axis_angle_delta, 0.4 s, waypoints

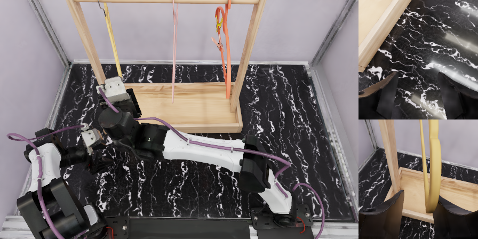R 310 184 314, 98 16 -8, 17 -98 9, 40. L 224 270 117, 40 -80 -46, -90 -44 -1, 64. Camera -182 40 960, 53 -3 -85, -7 -100 -1

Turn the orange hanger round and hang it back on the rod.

right position: -6.3 -2.4 0.9; rotation: -0.41 0.33 0.85 6.1; gripper: 4.2
left position: 0.0 0.0 0.1; rotation: 0.15 -0.29 0.94 0.1; gripper: 6.5
